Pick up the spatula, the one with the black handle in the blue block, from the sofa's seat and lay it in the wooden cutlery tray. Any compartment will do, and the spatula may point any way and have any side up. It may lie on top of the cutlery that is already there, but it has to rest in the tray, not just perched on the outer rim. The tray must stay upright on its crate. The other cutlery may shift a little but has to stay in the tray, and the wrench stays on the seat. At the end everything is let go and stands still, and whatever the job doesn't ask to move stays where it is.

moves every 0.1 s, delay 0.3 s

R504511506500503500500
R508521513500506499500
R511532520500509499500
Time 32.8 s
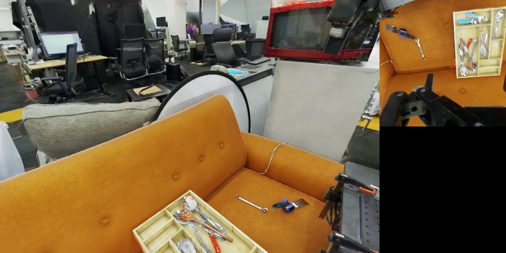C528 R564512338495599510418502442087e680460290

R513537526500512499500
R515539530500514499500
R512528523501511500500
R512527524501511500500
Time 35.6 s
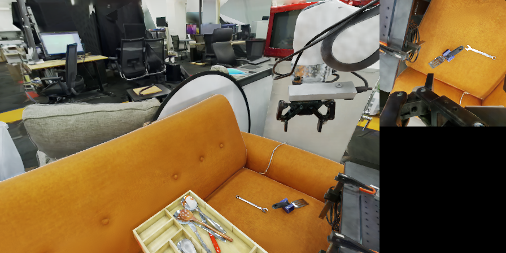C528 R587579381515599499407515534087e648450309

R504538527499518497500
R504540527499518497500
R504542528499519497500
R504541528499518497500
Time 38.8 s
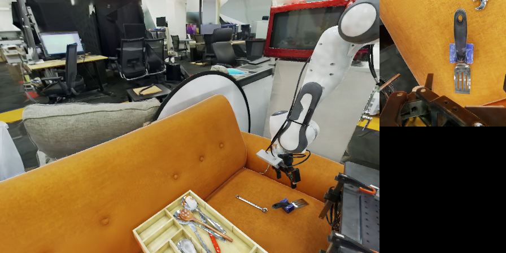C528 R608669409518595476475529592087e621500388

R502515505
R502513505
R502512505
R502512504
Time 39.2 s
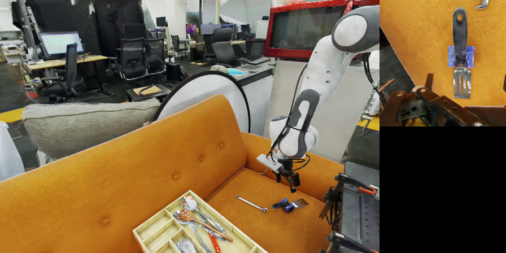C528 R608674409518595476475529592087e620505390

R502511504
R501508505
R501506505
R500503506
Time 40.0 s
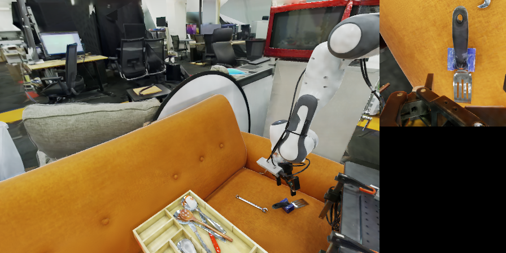C528 R609678408518595476475528592087e619509391

R500502502
hold
hold
hold
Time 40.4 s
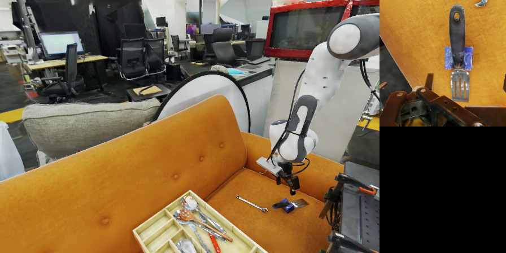C528 R609678409519595477474528593087e619509391

hold
hold
R502512497500498500500
R504525493499496500500
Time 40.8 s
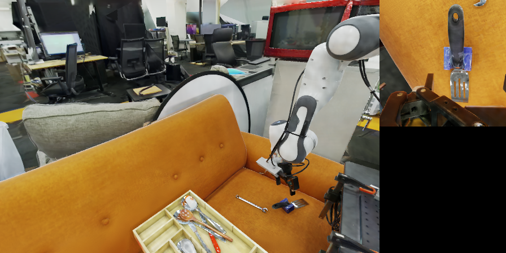C528 R609679410519595477475527593087e618510391

R507539490499495500500
R508548489499494501500
R508546491500494501500
R507542493500495501500
R506536496500496501500
R504529498500496501500
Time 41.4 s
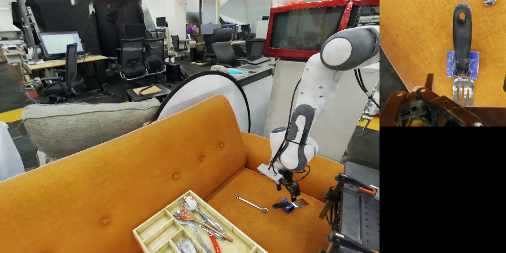C528 R611688406520595477473528592087e616517391

R503524499500496501500
R502515501499497501500
R500509501499497501500
R499503502499497501460
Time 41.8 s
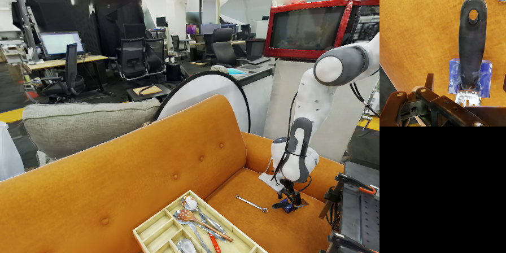C528 R613698404520595478472527592087e615527392

R499501502499497501460
R500500501499497501460
R500500500499497501460
R500500499499498501460
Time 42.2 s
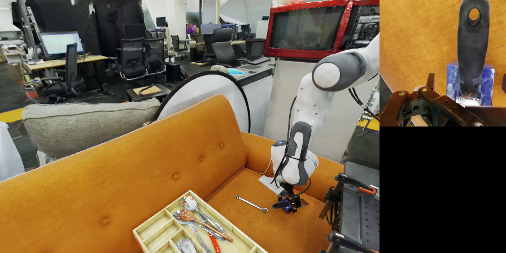C528 R613701404520595478472527592079e615531392

R500500499499499500460
R501500499499499500460
R501500499499500500460
hold
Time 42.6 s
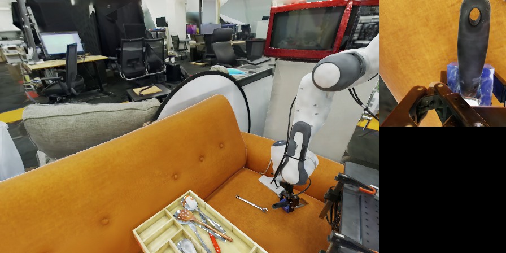C528 R613701404520596478470527591055e615531392

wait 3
R500490499
R500480499
R500460499
R501441498
R501425497499501500460
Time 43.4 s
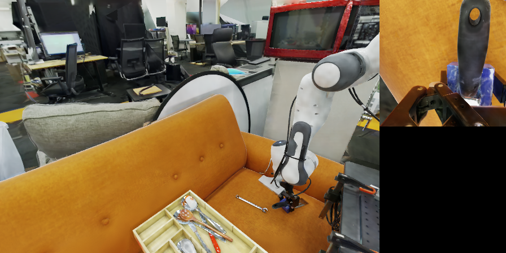C528 R613701404520596478469527591055e615530392

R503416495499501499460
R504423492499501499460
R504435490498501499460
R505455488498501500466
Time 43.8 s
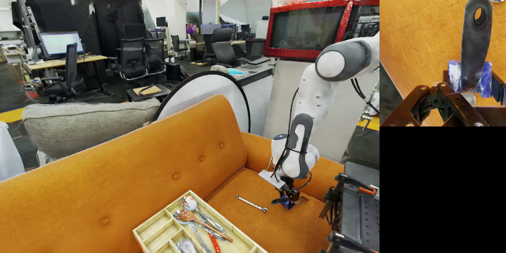C528 R612691406519596479468526591046e615521392

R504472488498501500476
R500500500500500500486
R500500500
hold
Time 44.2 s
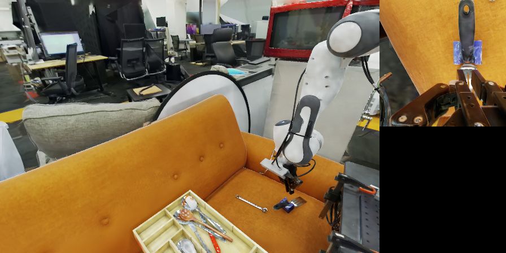C528 R613676407520596479468527591009e617507389

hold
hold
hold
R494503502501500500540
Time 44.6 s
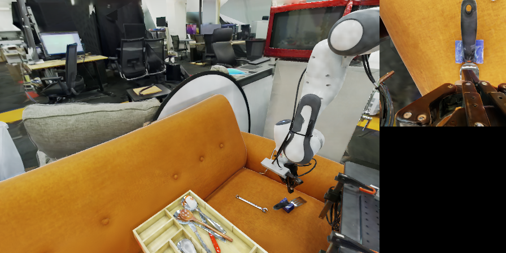C528 R613676406520596479468527591000e617506389

R488506503502498500540
R487514503503497499540
R488520501503497499540
R493526500504497499540
R497529500505497499540
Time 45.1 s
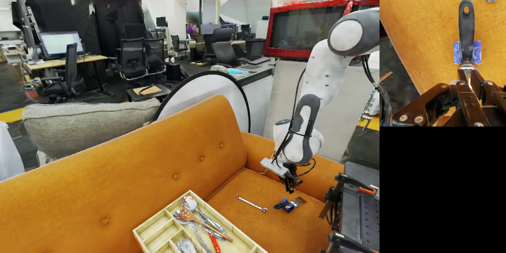C528 R612676407520596479467527591017e616506388

R501530500505497499540
R503529500505498499537
R503528501505498499527
R503528501504499499518
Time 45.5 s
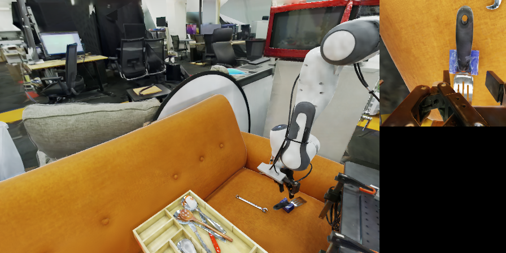C528 R610682406522596482463525589054e611512388

R503527501503500499509
R503527500503501500500
R503527500503502500500
R503526500503502500500
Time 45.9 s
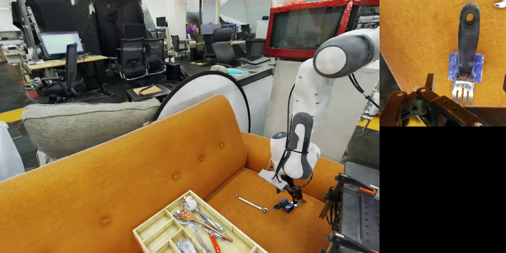C528 R611689405523596485460523588086e608519387

R502524500503502500500
R502523500502502500500
R500516501502502500500
R499510502502502500500
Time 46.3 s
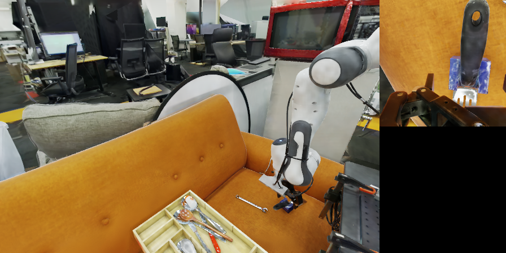C528 R613696405523596486459523588086e607525388

R498505502502502500460
R498503502502502500460
R498502502502502500460
R498502501502502500460
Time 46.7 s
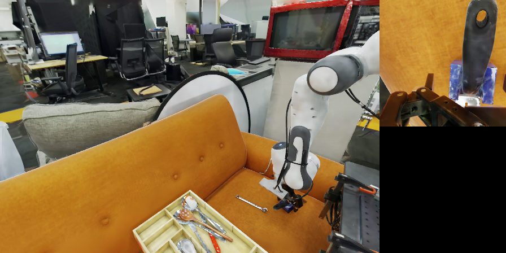C528 R614700404524596486460523589085e607530388

R499501500502501500460
R499501500501500500460
R500501499501500500460
R500501499500500500460
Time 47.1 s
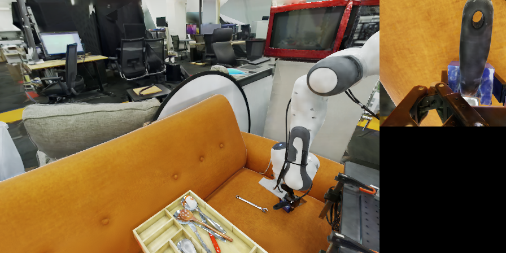C528 R613701405523596487461522589054e607530388

hold
hold
hold
hold
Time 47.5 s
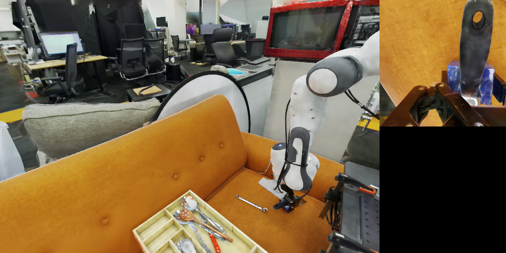C528 R613701405524596487461521590053e606530387

R500491499
R500481499
R500461499
R500442499
R501424499
R502413498
R503428495
R505439491497498499490
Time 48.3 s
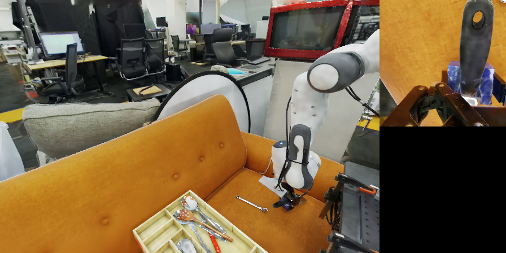C528 R613696406522597488462520590053e606526387

R507450489497498498490
R508463489497498498490
R508472491497498498490
R507479493497497498490
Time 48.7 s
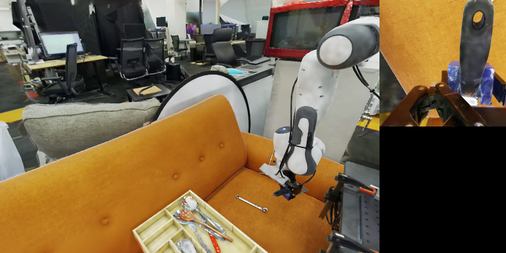C528 R611680407521597490463518591053e607511385

R506482494497497498490
R505484495497497498490
R505484496497498498490
R503485498498498499490
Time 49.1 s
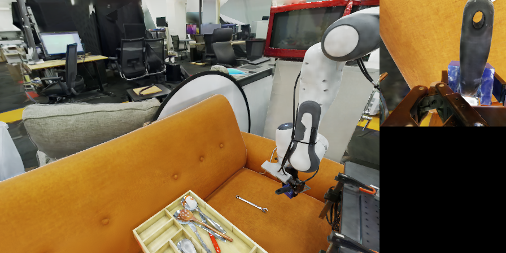C528 R612676406521597489463518591053e608506384

R502488499
R501492499
R501497499
hold
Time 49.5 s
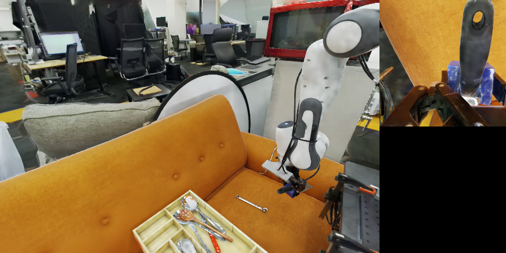C528 R613674405523597488461520590053e608504383

R500504500
R500504501
R499504501
R499504501
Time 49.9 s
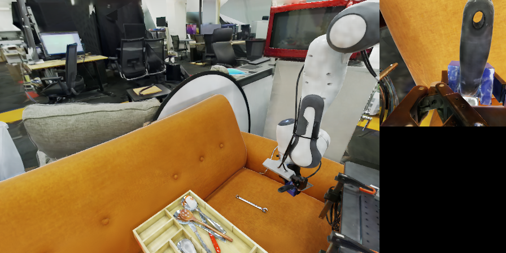C528 R613671405523597488461521589053e609501382

R499504501
R499504501
R499504501
R499504501
R499504502
R499503502
R498502502
R499501501
hold
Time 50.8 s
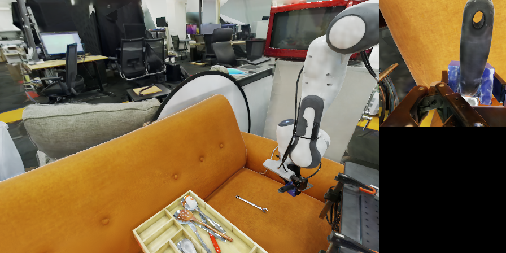C528 R613672404523596487461521590053e609502382

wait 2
R491490495500495500490
R482481490500490500490
R472474484501484500490
R465467479501480500490
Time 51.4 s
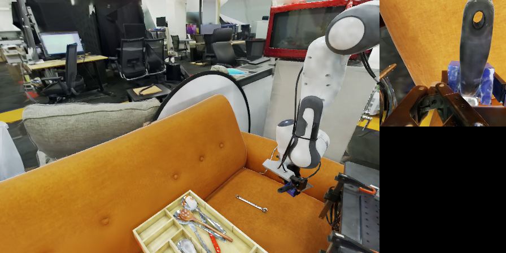C528 R613672405523597488460521589053e608502382

R470468479501481500490
R472467478501479499490
R474468479502476499490
R484474484502482499490
